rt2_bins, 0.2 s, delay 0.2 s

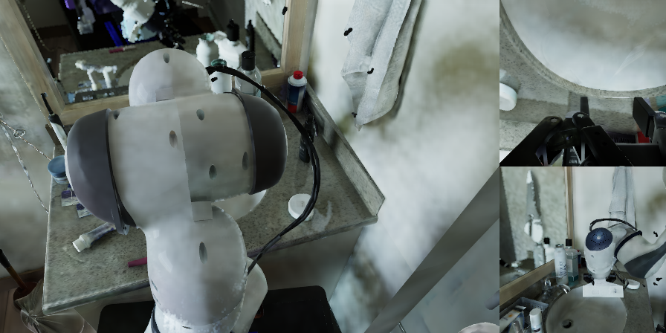R 480 -51 92, 27 -60 -76, 89 45 -4, 47. Camera -196 -47 853, 66 -8 -75, -11 -99 1

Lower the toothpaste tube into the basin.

0 122 142 128 134 132 130 115
